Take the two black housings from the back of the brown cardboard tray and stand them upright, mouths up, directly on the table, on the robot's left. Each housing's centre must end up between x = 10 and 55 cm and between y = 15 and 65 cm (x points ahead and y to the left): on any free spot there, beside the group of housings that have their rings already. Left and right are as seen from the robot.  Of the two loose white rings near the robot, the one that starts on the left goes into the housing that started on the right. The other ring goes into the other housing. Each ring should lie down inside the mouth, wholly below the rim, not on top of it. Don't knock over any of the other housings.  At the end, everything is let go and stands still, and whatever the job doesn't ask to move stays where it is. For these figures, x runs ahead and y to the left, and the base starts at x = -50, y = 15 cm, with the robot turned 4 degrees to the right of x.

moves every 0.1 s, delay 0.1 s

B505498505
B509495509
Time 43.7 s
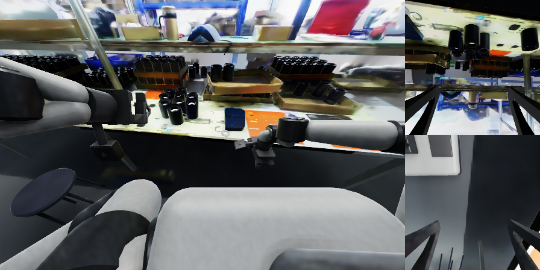C546 R560616321500600500501500600089e615529270 L452547318499563578400500498089e414565230

B513493513
B516492515
B517491516
B517491516
B517491516
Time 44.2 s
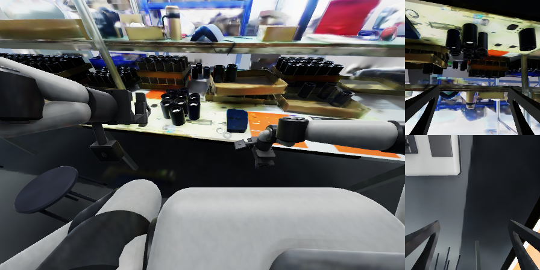C546 R560615322500600500499500600089e616528270 L452546316497563578400500496089e416564228

B516491515
B516491515
B516491515
B517491515
B517491515
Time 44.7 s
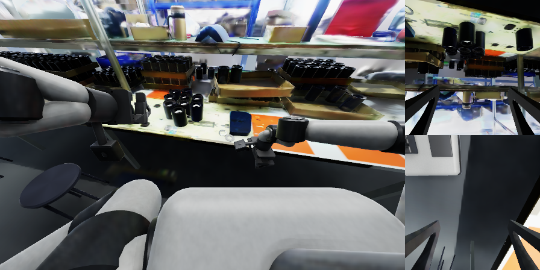C546 R560614323500600500499500600089e616527272 L452545319497563578400500497089e415563231

B517490515
B517490516
B517490516
B517491516
B516491515
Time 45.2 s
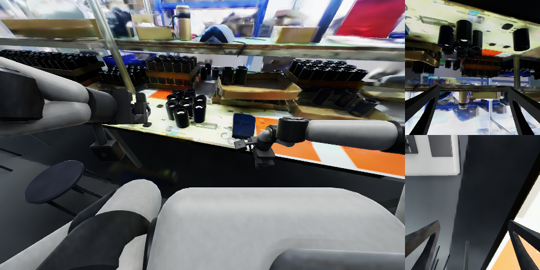C547 R555616318500600500499500600089e611529267 L447547313497563578400500496089e410565225

B516491515
B516491515
B516491515
B517491515
B517491515
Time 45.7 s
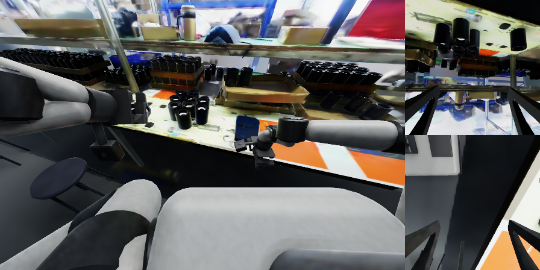C546 R557614323500600500500500600089e613527271 L449545318498563578400500497089e412563231

B517491515
B517490516
B516490516
B516490516
B516491515
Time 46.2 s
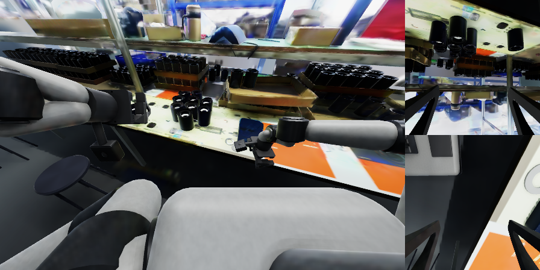C546 R560615324501600500498500600089e617528273 L452546318497563578400500496089e417564230

B516491515
B517491515
B517491515
B517491515
B517491515
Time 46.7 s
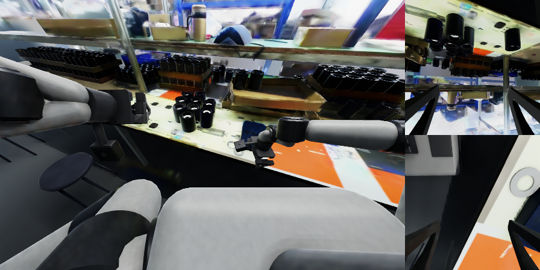C547 R559615321500600500499500600089e615528269 L451546316497563578400500496089e415564228

B516491516
B516490516
B516490516
B516490515
B517491515
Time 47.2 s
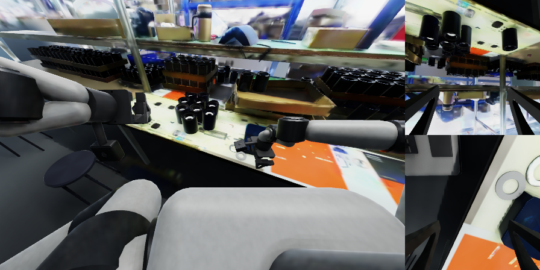C546 R562617324500600500500500600089e618531272 L454549321498563578400500498089e417567233

B517491515
B517491515
B517491516
B516490516
B516490516
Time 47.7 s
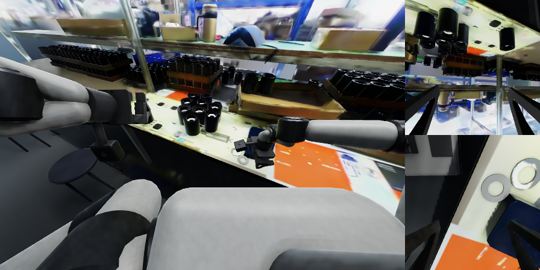C546 R559613320500600500499500600089e615526268 L451544315497563578400500496089e415562227

B516490515
B516491515
B517491515
B517491515
B517491515
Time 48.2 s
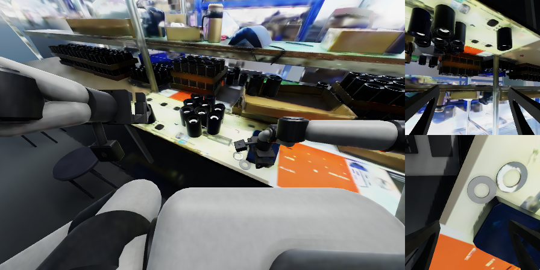C546 R557614323500600500499500600089e613527272 L449546319497563578400500497089e413563230

B516490516
B516490516
B516490515
B516491515
B517491515
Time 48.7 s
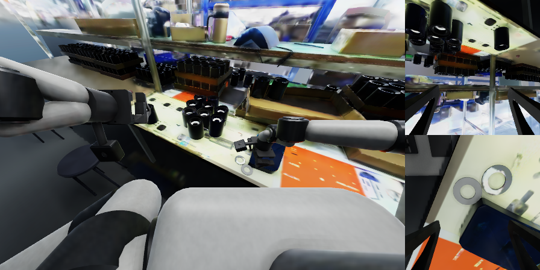C546 R560615328500600500499500600089e616528276 L452546323497563578400500497089e415564235

B517491515
B516491516
B516490516
B516490516
B516490515
